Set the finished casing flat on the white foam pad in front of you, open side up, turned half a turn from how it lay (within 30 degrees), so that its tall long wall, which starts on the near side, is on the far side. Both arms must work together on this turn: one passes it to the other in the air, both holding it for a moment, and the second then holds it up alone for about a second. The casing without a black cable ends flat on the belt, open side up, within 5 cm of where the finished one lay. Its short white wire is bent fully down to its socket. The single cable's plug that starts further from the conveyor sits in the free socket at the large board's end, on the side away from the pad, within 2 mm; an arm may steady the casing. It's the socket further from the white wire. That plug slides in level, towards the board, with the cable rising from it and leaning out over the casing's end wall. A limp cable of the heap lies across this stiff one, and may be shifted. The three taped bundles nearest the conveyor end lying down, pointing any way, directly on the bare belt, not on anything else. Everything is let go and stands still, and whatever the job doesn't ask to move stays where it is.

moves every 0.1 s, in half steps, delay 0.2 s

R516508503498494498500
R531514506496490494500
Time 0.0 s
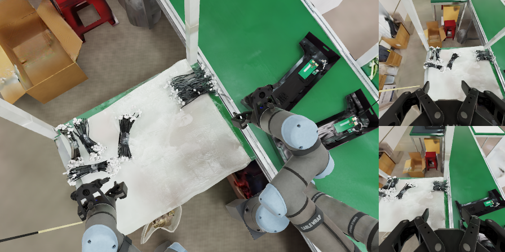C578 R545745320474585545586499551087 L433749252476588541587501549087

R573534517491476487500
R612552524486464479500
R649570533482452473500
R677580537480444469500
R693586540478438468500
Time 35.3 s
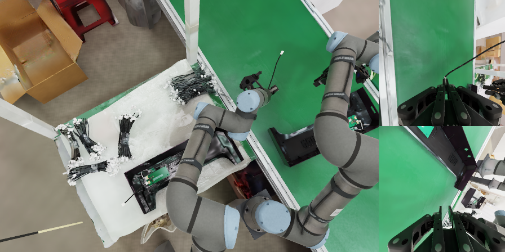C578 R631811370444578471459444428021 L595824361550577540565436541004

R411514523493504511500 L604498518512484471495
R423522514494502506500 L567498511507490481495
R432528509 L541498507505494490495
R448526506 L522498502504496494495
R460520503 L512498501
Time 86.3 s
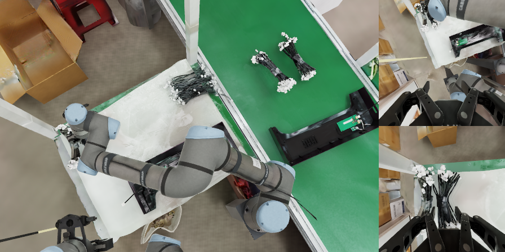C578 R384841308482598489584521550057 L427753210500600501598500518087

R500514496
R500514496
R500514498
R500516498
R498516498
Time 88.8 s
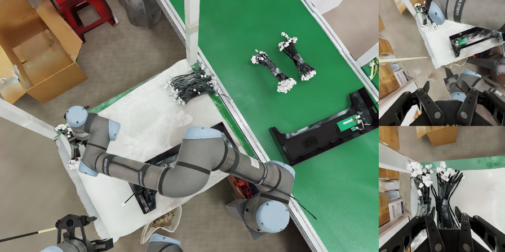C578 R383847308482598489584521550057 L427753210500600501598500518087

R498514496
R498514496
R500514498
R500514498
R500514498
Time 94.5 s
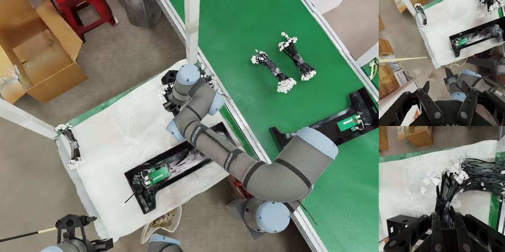C578 R491823343482598490584521550031 L427753210500600501598500518087

R729512591
R726516598
R724520602
R723526608
R721528610
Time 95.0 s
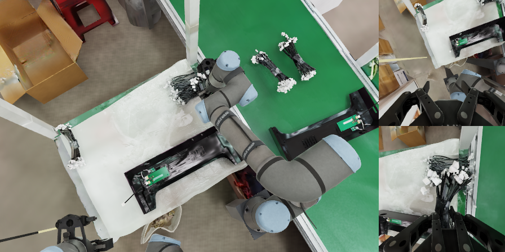C578 R525824357482598489584521550031 L427753210500600501598500518087

R708538607
R698546602
R663572584
R631594568
R594610549
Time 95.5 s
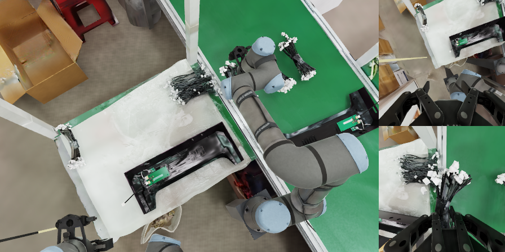C578 R556830373482598489584521550031 L427753210500600501598500518087

R565618535
R540600521
R523580512
R512554503
R506532502
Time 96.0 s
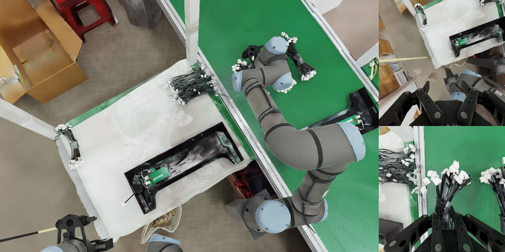C578 R568845380482598489584521550031 L427753210500600501598500518087

R504518500500500500534
R504514496498500498534
R506512494498500498534
R506510494498500498534
R506510494498500498534
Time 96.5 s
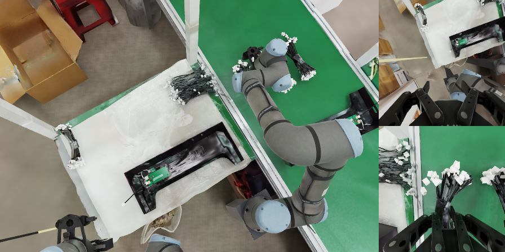C578 R568848381481598490584521550032 L427753210500600501598500518087

R502502498500500500520
R500502498500500500506
hold
hold
hold
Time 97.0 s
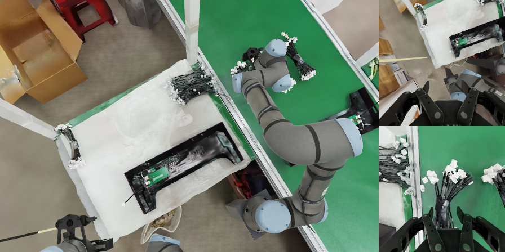C578 R569849380482598490584521550065 L427753210500600501598500518087

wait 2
R500484500
R500470500
R500430500
R500392500
R510354497
R520326493
R535310483
R548300476
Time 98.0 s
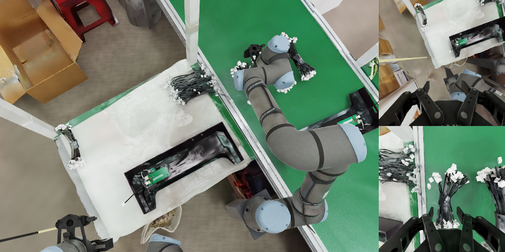C578 R569836379482598489584521550065 L427753210500600501598500518087

R548328476
R545356479
R531402486
R519438491
R512466495
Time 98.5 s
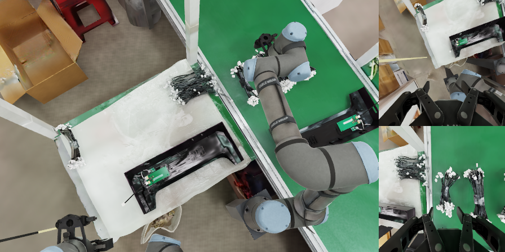C578 R576811376482598489584521550065 L427753210500600501598500518087

R506480498
R504488500
R502492500
R502494500
hold
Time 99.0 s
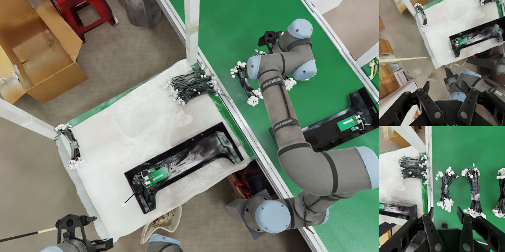C578 R577807376482598489584521550065 L427753210500600501598500518087

hold
hold
hold
hold
hold
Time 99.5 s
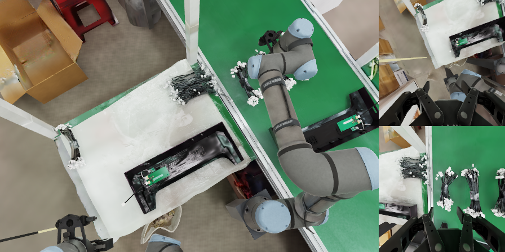C578 R577807376482598490584521550065 L427753210500600501598500518087

hold
hold
hold
hold
hold
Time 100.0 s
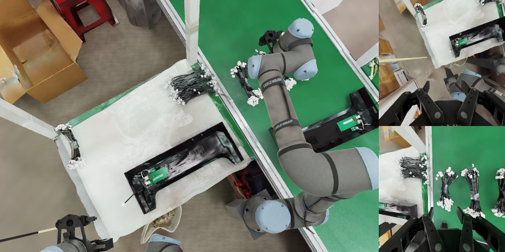C578 R577807376482598490584521550065 L427753210500600501598500518087

hold
hold
hold
hold
hold
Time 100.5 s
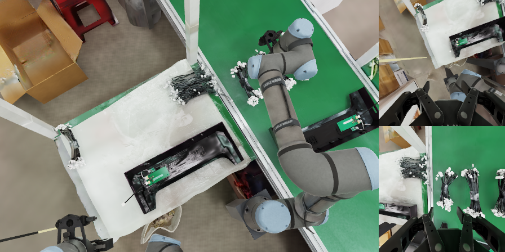C578 R577807376482598490584521550065 L427753210500600501598500518087

done
